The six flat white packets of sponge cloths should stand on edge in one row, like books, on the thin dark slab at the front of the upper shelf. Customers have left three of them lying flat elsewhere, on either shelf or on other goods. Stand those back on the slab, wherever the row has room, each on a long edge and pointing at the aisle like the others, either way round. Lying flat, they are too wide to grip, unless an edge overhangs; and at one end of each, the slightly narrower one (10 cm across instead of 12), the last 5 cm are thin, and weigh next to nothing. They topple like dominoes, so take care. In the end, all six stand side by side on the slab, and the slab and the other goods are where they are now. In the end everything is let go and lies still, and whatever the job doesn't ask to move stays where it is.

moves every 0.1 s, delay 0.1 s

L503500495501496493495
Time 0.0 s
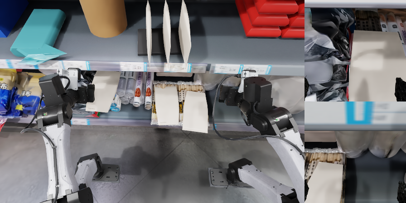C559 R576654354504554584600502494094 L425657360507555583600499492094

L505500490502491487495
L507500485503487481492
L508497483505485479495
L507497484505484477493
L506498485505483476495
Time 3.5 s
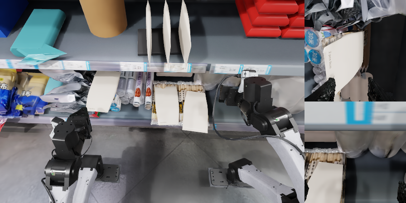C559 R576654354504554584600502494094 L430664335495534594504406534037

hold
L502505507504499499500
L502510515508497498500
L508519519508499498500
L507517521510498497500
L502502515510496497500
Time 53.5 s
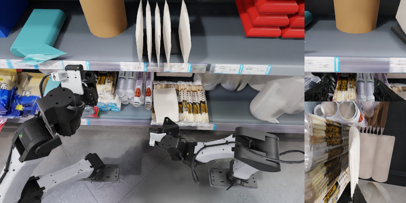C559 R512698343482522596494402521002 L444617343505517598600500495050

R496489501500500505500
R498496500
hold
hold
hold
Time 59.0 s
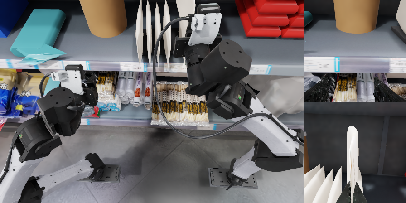C559 R522575354496483598600499504002 L444617343505517598600500495050

R480508517500499498500
R480508515
R481509512500498497500
R481511510500498496500
R481511509500498495500
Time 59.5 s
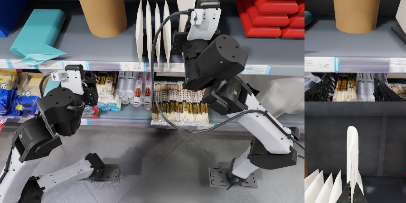C559 R522574357498482598600503502002 L444617343505517598600500495050

R481511509500498495500
R481511509500498495500
R482510509500498496500
R486507506500498496500
R491503503501498498500
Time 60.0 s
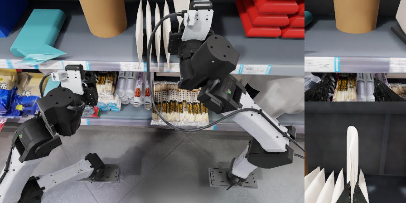C559 R518576359498484599600500502002 L444617343505517598600500495050

R497499500
hold
hold
hold
hold
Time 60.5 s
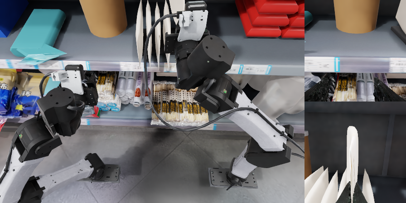C559 R516577359496483598600499504002 L444617343505517598600500495050

hold
R502499499
R502499499
R502499499
R502499499
R509504496501503504500
R515509493501506506500
R515518494501506506500
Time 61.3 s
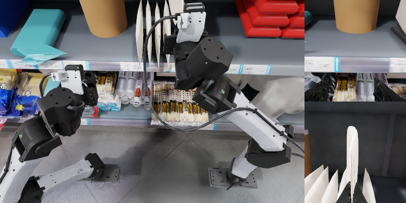C559 R516579360496483598600498504002 L444617343505517598600500495050

R518519494501505508500
R517521495501504508500
R515522496501503508500
R511522498500503507500
R508520498500502506500
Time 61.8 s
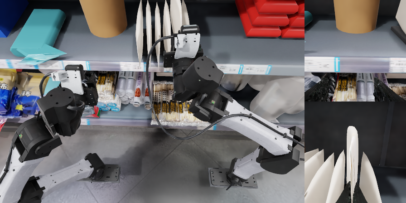C559 R517593360498484599600496501002 L444617343505517598600500495050

R507516498500502506500
R508507497500502507500
R509503497500502507500
R510502497501502508500
R509505497500502506500
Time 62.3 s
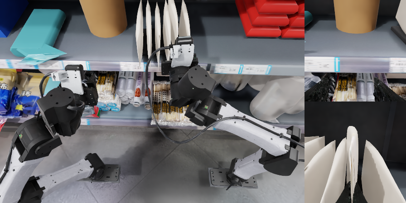C559 R516601361498485599600495501002 L444617343505517598600500495050

R508505498500502506500
R508502498500501506500
R508502498500501506500
R508502498500501506500
R508501498500501506500
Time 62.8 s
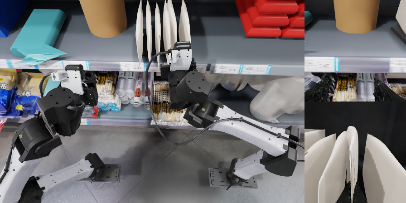C559 R515606361498485599600494501002 L444617343505517598600500495050

R508498498500502506500
R509495498500502506500
R509494498500502506500
R509494498500501506500
R509494497500502506500
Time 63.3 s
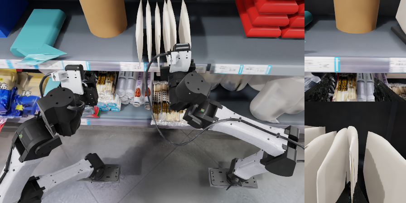C559 R515607361498485599600494501002 L444617343505517598600500495050

R509494497500502505500
R508495498500502504500
R507496498500501503500
R505497499
R502499500
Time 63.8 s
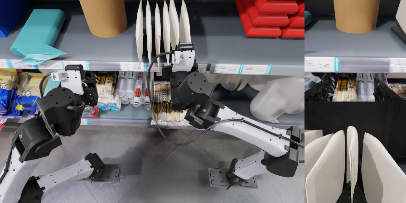C559 R517606361499485599600498500002 L444617343505517598600500495050

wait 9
R499504500
R499506500
R498509501
R498511501
R499512501
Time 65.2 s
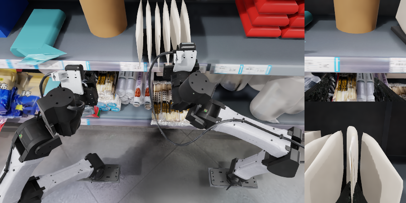C559 R517606361500485599600499500002 L444617343505517598600500495050

R500511500
R501507500
R501502499501500503500
R502500499502500503514
R502500499501500503514
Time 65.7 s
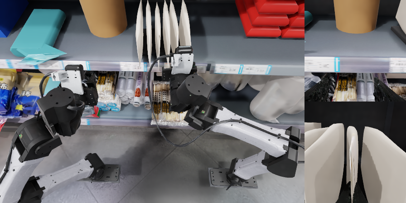C559 R517609361500486599600497500004 L444617343505517598600500495050

R502500499501500502509
R501501499
R501501499
hold
R502500495501499501500
